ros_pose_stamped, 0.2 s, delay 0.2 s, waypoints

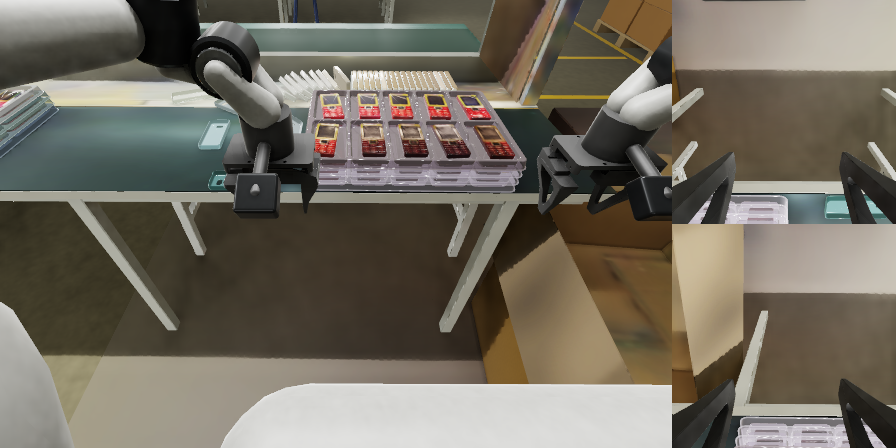R 400 -260 190, 0 0 -100, -1 100 0, 66. L 400 138 191, 0 -1 -100, 1 100 -1, 65. Base. Camera 63 61 500, 70 0 -72, 0 -100 0
right_pose: {position: {x: 0.4004, y: -0.2598, z: 0.1899}, orientation: {x: -0.005, y: 1.000, z: -0.001, w: 0.001}}
right_gripper: {position: 0.0662}
left_pose: {position: {x: 0.3997, y: 0.1382, z: 0.1914}, orientation: {x: -0.003, y: -1.000, z: 0.004, w: 0.002}}
left_gripper: {position: 0.0654}
base: {forward: 0.0000, left: 0.0000, turn_left: 0.000}

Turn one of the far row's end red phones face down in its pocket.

right_pose: {position: {x: 0.4012, y: -0.2595, z: 0.1904}, orientation: {x: -0.007, y: 1.000, z: -0.001, w: 0.002}}
right_gripper: {position: 0.0672}
left_pose: {position: {x: 0.4004, y: 0.1377, z: 0.1919}, orientation: {x: -0.004, y: -1.000, z: 0.005, w: 0.001}}
left_gripper: {position: 0.0666}
base: {forward: 0.0103, left: -0.0003, turn_left: 0.000}
